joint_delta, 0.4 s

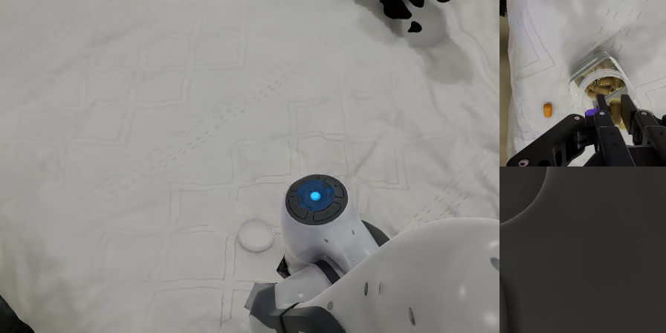R joints 22 27 -29 -131 7 157 56, 535 -100 133, 3 -17 -99, 92 40 -4, 18. Camera 268 243 1011, 49 -37 -79, -61 -80 0

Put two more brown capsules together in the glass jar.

R504498494498491500513482
